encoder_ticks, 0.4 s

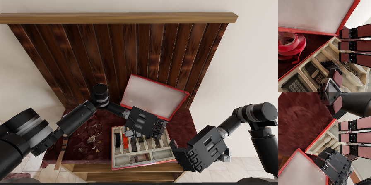R joints 126 -66 -106 -89 -56 -109 77, 327 -221 85, -54 17 -82, 20 98 7, 44, tips -24 92 161, -32 134 162, -35 158 140, -32 177 114. L joints 22 99 147 35 49 78 122, 465 -60 41, -57 -19 -80, -32 95 0, 43, tips -21 -99 157, -30 -143 159, -36 -163 134, -35 -180 106. Torso joints 154. Base. Camera 111 0 741, 69 0 -73, 0 -100 0
3487,1297,842,1034,1411,803,2925,44,-24,92,161,-32,134,162,-35,158,140,-32,177,114,2296,3173,3721,2451,2604,2930,3432,43,-21,-99,157,-30,-143,159,-36,-163,134,-35,-180,106,154,0,0,2048

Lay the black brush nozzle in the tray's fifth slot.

3487,1297,842,1034,1411,803,2925,44,-24,92,161,-32,133,161,-34,159,141,-32,178,114,2296,3170,3720,2460,2606,2926,3425,43,-20,-99,157,-30,-143,159,-36,-163,134,-35,-180,106,154,0,0,2048
